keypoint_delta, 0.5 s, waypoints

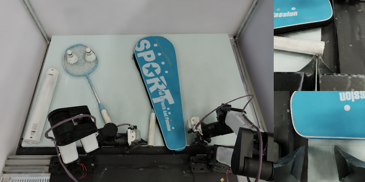R 222 925 295, -78 63 -1, -2 0 100, 57. L 14 921 274, 96 26 5, 5 -1 -100, 0. Camera 947, -2 86 51, 100 2 0

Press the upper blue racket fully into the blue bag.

R491501498498498505498498495 L528498504500500504500500504
